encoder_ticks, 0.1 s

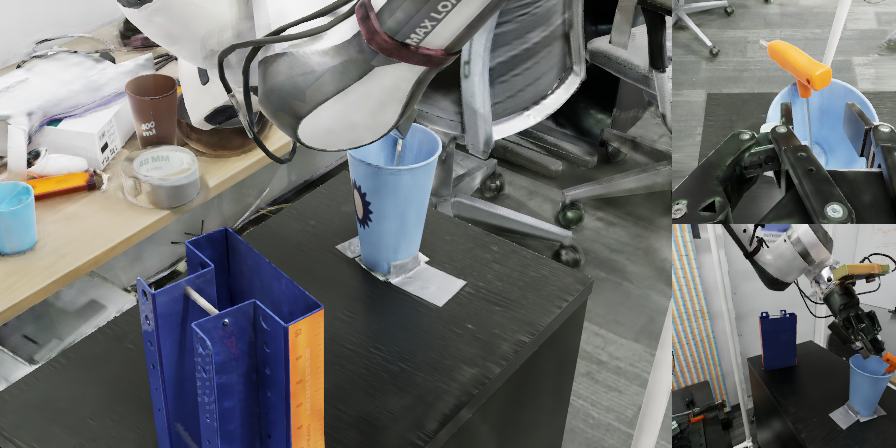R joints 29 10 -24 -126 -52 118 -53, 534 -120 164, 2 -76 -65, -100 -2 -1, 42. Camera 35 530 614, 53 -62 -57, -76 -65 0
2382,2161,1770,620,1454,3386,1443,42

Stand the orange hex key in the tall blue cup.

2422,2109,1794,656,1500,3276,1410,42
